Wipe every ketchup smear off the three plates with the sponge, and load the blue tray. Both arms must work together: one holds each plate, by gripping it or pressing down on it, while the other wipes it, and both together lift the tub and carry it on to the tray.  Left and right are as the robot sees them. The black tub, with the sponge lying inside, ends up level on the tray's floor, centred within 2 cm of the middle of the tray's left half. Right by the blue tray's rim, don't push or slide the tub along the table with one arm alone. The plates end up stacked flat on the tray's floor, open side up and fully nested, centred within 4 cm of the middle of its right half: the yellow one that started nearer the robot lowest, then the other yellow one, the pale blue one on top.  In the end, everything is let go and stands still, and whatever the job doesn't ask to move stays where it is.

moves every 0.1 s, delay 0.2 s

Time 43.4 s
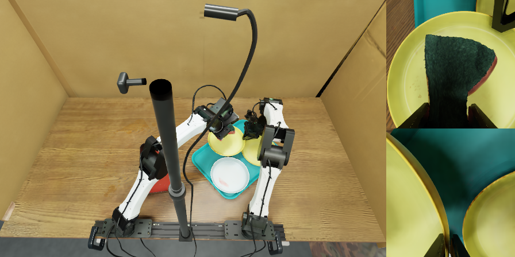C555 R565729393460591498591540504003 L535713393539588528557501418031

R539509491499503497498 L472454493505501495490
R531509492498502497498 L477457492504502495490
R534510492498502496498 L473464493505502495490
R534510494498502495498 L468472490504502495490
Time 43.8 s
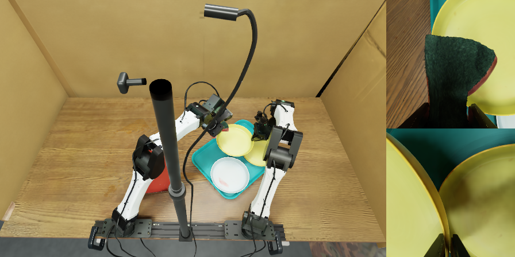C555 R576729390459591501591541499003 L526708395538588530558502419031

R535509495498502495498 L465477490504503495490
R540508495499503495498 L463475493505503495490
R542507495499503495498 L463475493505503494490
R540508495499502495498 L465475491505503494490
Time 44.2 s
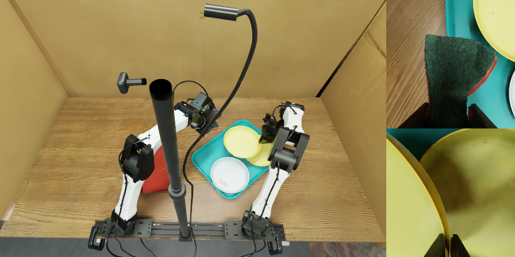C555 R585730388460592502592540496003 L513708395537588529559501419031

R539509496499502495498 L465477491505504495490
R538509495499502495498 L466478491506504495490
R536509495498502495498 L469479492506504495490
R528509496498501495498 L480478492506504495490
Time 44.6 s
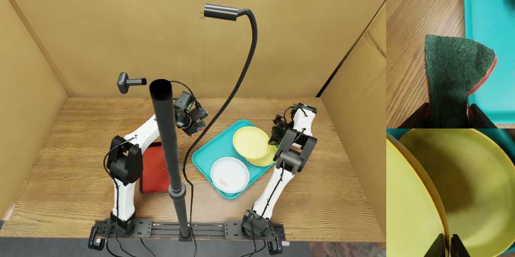C555 R595730386461592504592539492003 L499708395538588528559501419031

R522516497498500496498 L494478493506504495490
R518521498498500496498 L504478492506504495490
R517524498498500496498 L506479492505504495490
R516521498498500496498 L506478493505503495490
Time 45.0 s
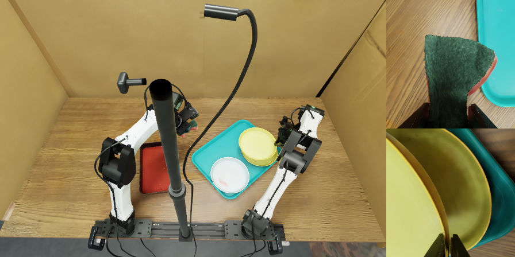C555 R601732384462592504592538491003 L492708395538588528558501419031

R512521497498500497498 L506478493505502495490
R509522497497500497498 L505478494505502495490
R507523496497500497498 L505480495505502496490
R505524494496501498498 L504486496503501497490
